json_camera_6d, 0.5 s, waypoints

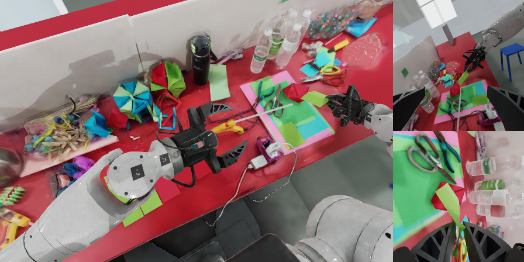R 501 -121 874, -31 -42 85, -9 -88 -46, 9. L 90 -10 539, 82 -35 45, 39 92 -1, 89. Camera 892, 0 -44 -90
{"right": {"position": [0.501, -0.121, 0.874], "rotation": [-0.945, 0.227, -0.238, -0.094, -0.881, -0.464], "gripper": 0.009}, "left": {"position": [0.090, -0.010, 0.539], "rotation": [0.410, -0.184, -0.893, 0.395, 0.919, -0.008], "gripper": 0.089}}

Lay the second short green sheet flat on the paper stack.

{"right": {"position": [0.539, -0.045, 0.920], "rotation": [-0.922, 0.348, -0.173, -0.234, -0.852, -0.469], "gripper": 0.000}, "left": {"position": [0.090, -0.010, 0.538], "rotation": [0.409, -0.185, -0.894, 0.395, 0.919, -0.009], "gripper": 0.089}}
